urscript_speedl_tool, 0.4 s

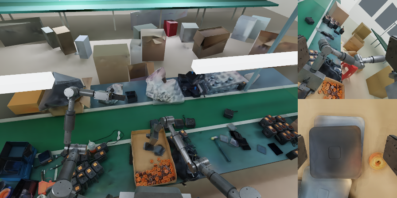R 36 1192 650, -33 94 -7, 9 11 99, 78. L -144 694 685, 99 15 -2, 9 -64 -77, 78. Camera 1252, 2 71 70, 100 -3 0

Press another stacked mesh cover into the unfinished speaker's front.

speedl(in_tool([-0.006, -0.007, 0.011, 0.03, 0.00, 0.00]), a=5) # right
rq_move(3) # right
speedl(in_tool([0.000, 0.000, 0.000, 0.00, 0.00, 0.00]), a=5) # left
rq_move(1) # left
